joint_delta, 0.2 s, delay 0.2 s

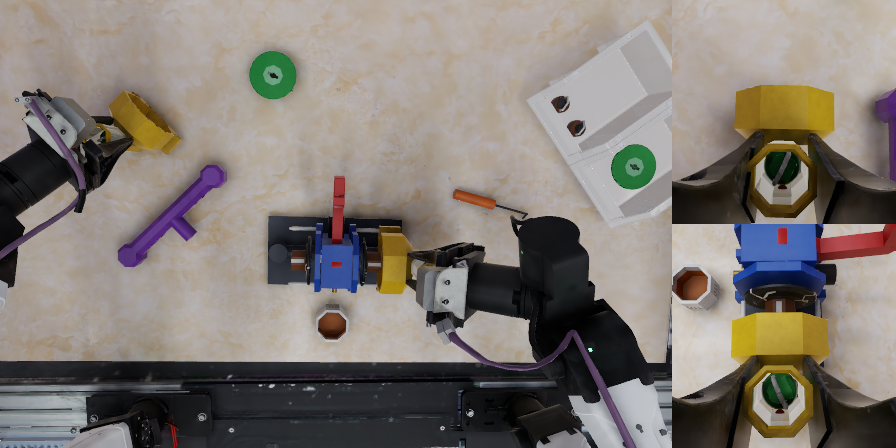R joints 18 82 55 -33 -52 -55, 264 -100 138, 4 85 -53, 100 -5 0, 35. L joints 13 104 71 -17 45 40, 450 304 106, 59 -59 -56, -70 -71 1, 35. Camera 401 23 783, -11 -3 -99, 0 -100 3

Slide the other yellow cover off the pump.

R423530571412472440465 L500500500500500500465
